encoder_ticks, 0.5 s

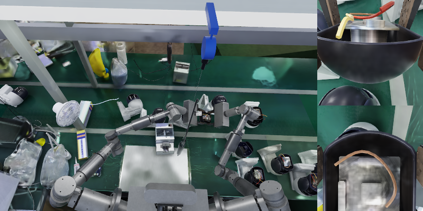R joints 140 -114 -40 -93 1 114 77, 558 -288 235, 28 38 -88, -96 5 -29, 73. L joints 12 110 -49 -49 -63 48 37, 552 -230 262, 17 -74 -65, -96 3 -29, 78. Camera -103 36 1376, 55 2 -83, 4 -100 1
3639,756,1597,989,2059,3343,2919,73,2187,3295,1486,1485,1336,2589,2464,78

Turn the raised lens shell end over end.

3638,756,1597,989,2059,3344,2916,65,2176,3318,1486,1530,1326,2566,2485,63
